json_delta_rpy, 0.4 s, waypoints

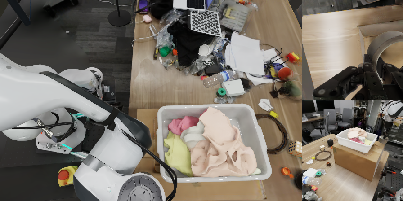R 334 -294 330, 0 0 -100, 14 99 0, 9. Camera 357 -295 1008, 3 46 -89, 100 -4 1

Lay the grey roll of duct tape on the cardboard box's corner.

{"arm": {"position": {"x": -1.9, "y": 1.2, "z": -2.0}, "rotation": {"roll": 0.0, "pitch": 0.2, "yaw": -0.1}, "grip": 0.00}}
